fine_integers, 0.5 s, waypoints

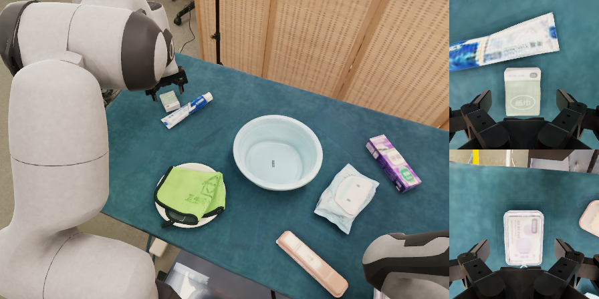R 281 -321 54, 1 -1 -100, -9 100 -1, 85. L 600 484 48, -1 -1 -100, -75 66 1, 85. Camera 6 -4 823, 50 23 -83, 41 -91 0
28098,-32068,5414,-1445,31329,-157,8494,59966,48438,4839,12846,-28513,-9,8499

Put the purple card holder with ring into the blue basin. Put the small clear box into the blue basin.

28350,-31782,2337,-1348,31394,-61,8493,60418,48649,2303,12847,-28619,-10,8500
